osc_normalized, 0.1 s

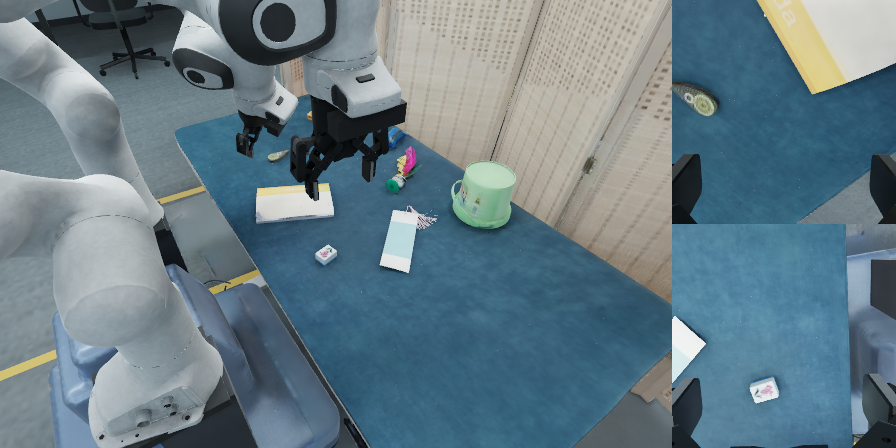R 321 -274 340, 2 2 -100, -100 4 -2, 85. L 333 141 205, 10 45 -89, -78 -51 -35, 85. Camera 81 -673 692, 37 64 -68, 86 -51 -1

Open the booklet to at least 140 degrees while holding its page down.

[0.000, 0.000, 0.000, 0.000, 0.000, 0.000, -1.00, 0.007, -0.056, -0.055, 0.053, -0.033, 0.087, -1.00]
